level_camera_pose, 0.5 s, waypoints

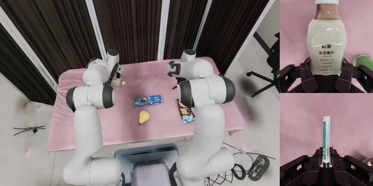R 284 1044 788, -2 100 1, 58 2 -82, 15. L -265 1068 850, -21 97 7, -30 0 -95, 53. Camera 1135, -2 83 56, 100 3 0
R571761447498600501558502418015 L434767462479597507470500405053

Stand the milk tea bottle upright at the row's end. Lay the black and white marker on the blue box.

R572759444500600500558500418000 L435757459480598506468499405013
